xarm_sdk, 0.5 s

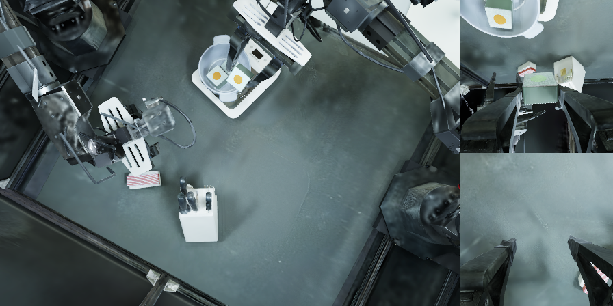R 142 -182 93, -37 7 -93, 59 79 -18, 58. L -32 -46 205, 55 -19 -82, 20 98 -9, 36. Camera 152 27 778, -8 -4 -100, -47 88 0
right.set_servo_cartesian([141.7, -182.1, 93.3, -169.3, -19.1, 139.9])
right.set_gripper_position(783)
left.set_servo_cartesian([-31.7, -46.2, 205.2, -173.5, 34.8, 172.4])
left.set_gripper_position(484)

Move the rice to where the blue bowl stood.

right.set_servo_cartesian([202.5, -190.4, 88.4, -172.2, -27.8, 133.8])
right.set_gripper_position(784)
left.set_servo_cartesian([-61.2, -67.1, 185.3, -175.7, 36.0, 167.9])
left.set_gripper_position(0)
